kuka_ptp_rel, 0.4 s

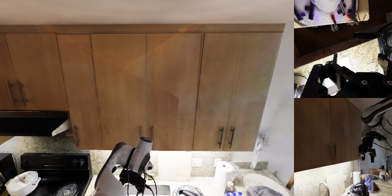R joints -1 -47 -10 -143 8 87 1, 262 -8 661, -12 26 -96, 15 96 24, 89. Camera -336 -213 1407, 95 16 -28, 17 -99 0

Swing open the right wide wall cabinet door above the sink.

PTP_REL {A1 0.98, A2 3.30, A3 -0.12, A4 2.99, A5 -0.57, A6 7.90, A7 -2.70}
